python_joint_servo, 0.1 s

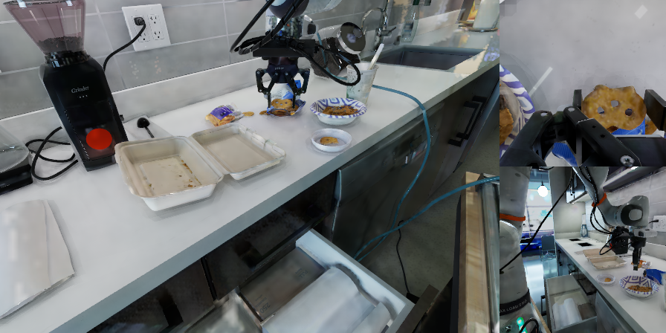R joints -12 15 0 -121 0 139 53, 575 -120 53, 3 0 -100, 91 40 3, 60. Camera 239 466 301, 52 -65 -56, -81 -58 -8
arm.servo_j([-0.214, 0.268, 0.004, -2.109, 0.008, 2.420, 0.931])
arm.gripper.move(0.060)

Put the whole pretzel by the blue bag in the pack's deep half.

arm.servo_j([-0.214, 0.249, 0.003, -2.111, 0.006, 2.379, 0.933])
arm.gripper.move(0.020)
